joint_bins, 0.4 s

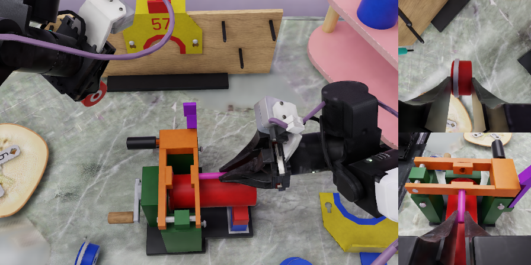R joints 20 85 41 15 -71 -29, 253 -47 165, -6 99 -16, 100 6 3, 9. L joints -17 96 89 -46 7 27, 404 180 205, 55 -29 -78, -66 -72 -19, 28. Camera 5 -10 706, 51 1 -86, 1 -100 -1

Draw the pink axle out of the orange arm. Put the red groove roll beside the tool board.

128 128 128 128 128 128 0 153 147 116 151 156 173 47
